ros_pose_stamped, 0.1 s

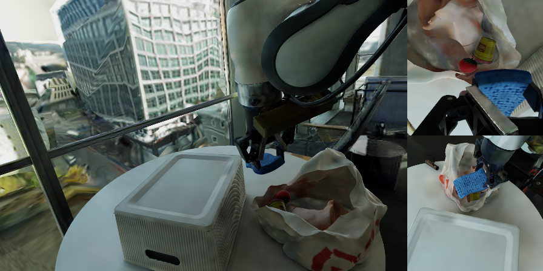R 489 80 245, 9 -24 -97, 30 93 -21, 55. Camera 175 449 498, 80 -50 -34, -56 -82 -11
pose: {position: {x: 0.4893, y: 0.0799, z: 0.2453}, orientation: {x: 0.144, y: 0.981, z: -0.115, w: 0.061}}
gripper: {position: 0.0546}

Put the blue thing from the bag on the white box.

pose: {position: {x: 0.5144, y: 0.1110, z: 0.2445}, orientation: {x: 0.174, y: 0.974, z: -0.118, w: 0.083}}
gripper: {position: 0.0144}
